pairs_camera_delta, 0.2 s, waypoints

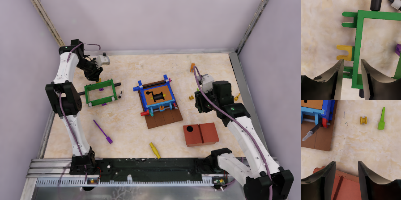R 237 13 870, -27 -24 93, 91 -38 17, 36. L -300 -128 1037, 46 25 85, 36 82 -44, 29. Camera 945, -3 -49 -87

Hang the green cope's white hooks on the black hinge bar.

R: position x=+0 y=+0 z=+0 grip=+1 | L: position x=+6 y=+7 z=-2 rotation rx=-1.5 ry=+1.9 rz=-0.5 grip=+1
